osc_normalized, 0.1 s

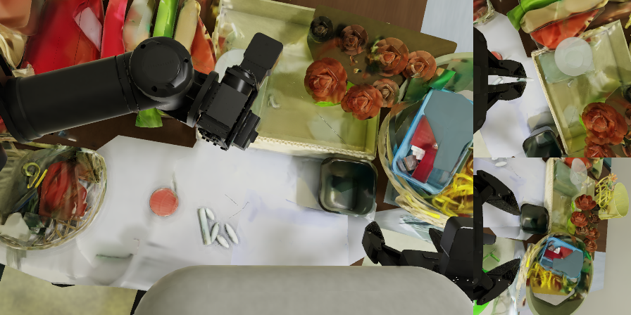R 272 -221 182, 57 10 -81, 16 -99 -1, 92. L 355 96 152, 11 -4 -99, -24 -97 1, 6. Camera 161 43 955, 19 5 -98, 27 -96 0

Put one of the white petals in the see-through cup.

[0.000, 0.000, 0.000, 0.000, 0.000, 0.000, -1.00, 0.038, 0.015, 0.013, 0.008, -0.016, 0.014, 1.00]
